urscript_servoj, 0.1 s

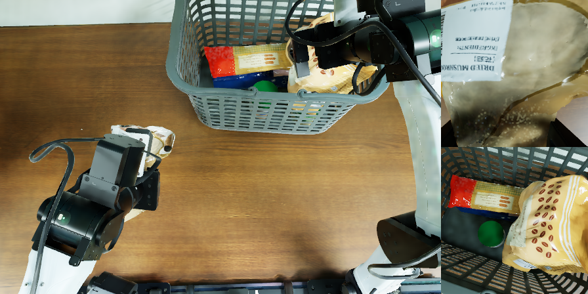R joints 14 104 133 -82 0 2, 407 -151 368, 59 15 -79, 24 -97 -1, 119. L joints -22 56 61 -65 -6 -13, 224 188 228, 51 -8 -86, -10 -99 4, 55. Camera 26 36 893, 36 0 -93, -2 -100 -1
servoj([0.2479, 1.8172, 2.3277, -1.4354, -0.0001, 0.0271]) # right
rq_move(1) # right
servoj([-0.3773, 0.9798, 1.0665, -1.1341, -0.1132, -0.2230]) # left
rq_move(137) # left

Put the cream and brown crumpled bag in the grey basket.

rq_move(0) # right
servoj([-0.4092, 1.0531, 1.2264, -1.1763, -0.1227, -0.2345]) # left
rq_move(150) # left
